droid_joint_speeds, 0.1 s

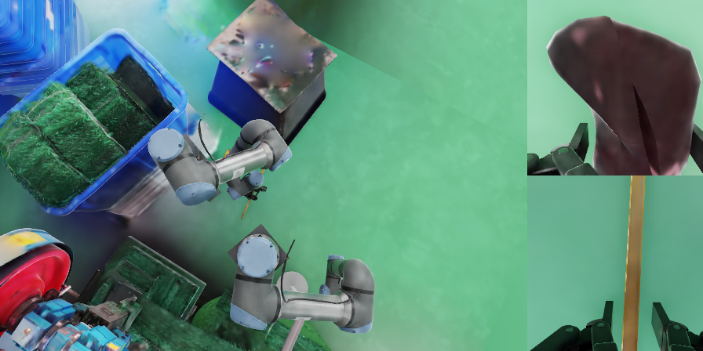R joints -277 -217 -83 29 92 145, -219 -78 14, 2 -4 -100, 45 -89 5, 36. L joints 41 -208 -64 -7 85 -33, -161 657 12, 17 -5 -98, 28 96 0, 82. Camera -30 224 1959, -14 -16 -98, -76 64 0

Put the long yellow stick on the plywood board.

[0.00, 0.00, 0.00, 0.00, 0.00, 0.00, 1.00, 0.00, 0.03, -0.03, 0.00, 0.01, 0.00, 0.30]
